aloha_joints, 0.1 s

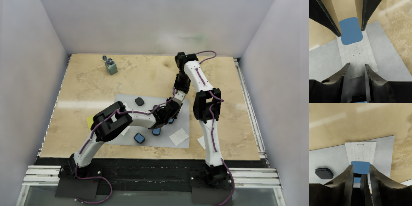R joints 17 144 138 -82 1 30, 434 -155 58, 1 0 -100, -23 -97 0, 31. L joints -56 130 79 21 -26 -13, 372 -136 22, 79 -41 -47, -46 -89 -1, 24. Camera -156 -34 966, 50 1 -86, 6 -100 2
[-0.982, 2.275, 1.383, 0.360, -0.448, -0.230, 0.28, 0.297, 2.521, 2.401, -1.429, 0.011, 0.522, 0.36]

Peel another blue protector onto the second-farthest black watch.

[-0.986, 2.303, 1.375, 0.347, -0.445, -0.230, 0.28, 0.282, 2.567, 2.571, -1.515, 0.002, 0.493, 0.32]
